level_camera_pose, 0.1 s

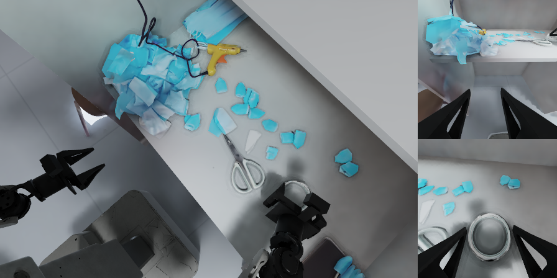R 232 615 2, 46 60 66, 81 2 -58, 88. L -319 632 107, 74 33 59, 63 0 -78, 57. Base. Camera 651, 0 97 25, 100 0 0
R558654251546560566581502442088 L420658277574533559563500422057 B500500500

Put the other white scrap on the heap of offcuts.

R558653251546559566581502442090 L420658277574533559563500422058
